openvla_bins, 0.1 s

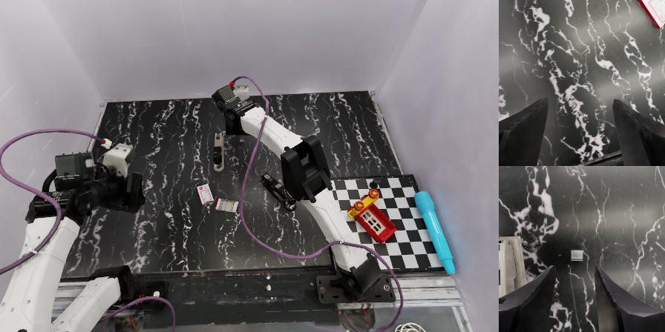R -31 -126 998, 5 -13 99, 100 0 -5, 35. L -315 79 754, 22 -12 97, 96 23 -19, 62. Camera 835, -2 -55 -84

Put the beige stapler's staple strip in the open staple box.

128 129 132 129 127 128 94 128 128 128 128 128 128 171
